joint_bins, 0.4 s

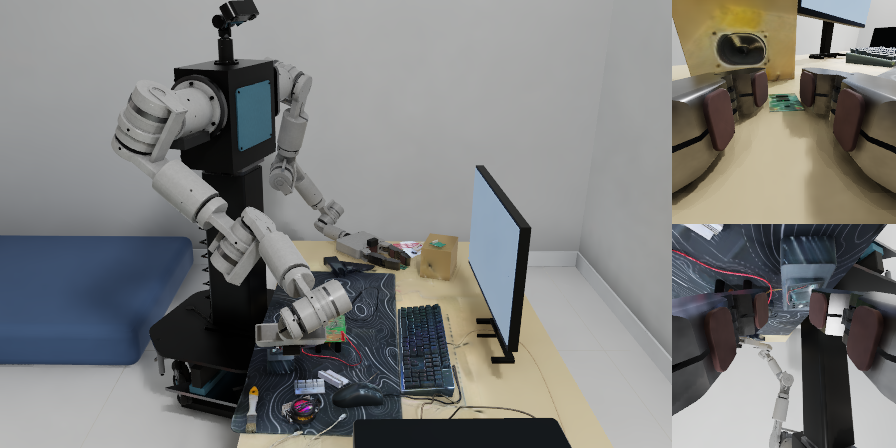R joints 148 -85 -15 -38 146 -126 -154, 332 -339 101, -35 74 -57, -91 -41 3, 52. L joints -69 -75 70 -46 -140 77 145, 433 447 15, 90 -44 -5, -44 -90 -3, 45. Camera 940 -1678 962, -32 88 -34, 94 34 0

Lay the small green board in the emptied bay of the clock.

128 128 128 128 128 128 128 130 127 128 128 130 128 129 129 89
